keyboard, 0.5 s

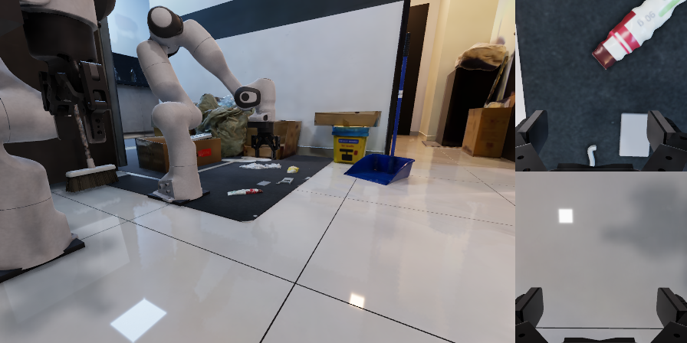R -271 31 353, 1 100 0, -87 0 49, 85. L 35 179 1037, 0 100 -1, -86 1 51, 72. Camera 347, 0 24 97, 100 0 0

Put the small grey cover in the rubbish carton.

L> a8 f42 w56 e1 l1
